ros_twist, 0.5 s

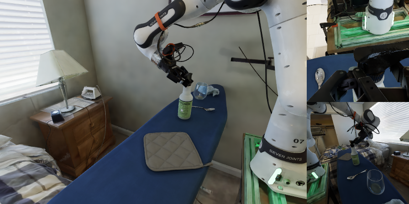R 380 -128 194, -83 10 -55, 16 99 -5, 48. Camera 181 589 429, 44 -80 -42, -88 -48 -1

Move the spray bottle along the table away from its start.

twist: {linear: {x: 0.000, y: 0.001, z: 0.001}, angular: {x: 0.00, y: 0.00, z: 0.00}}
gripper: {position: 0.013}
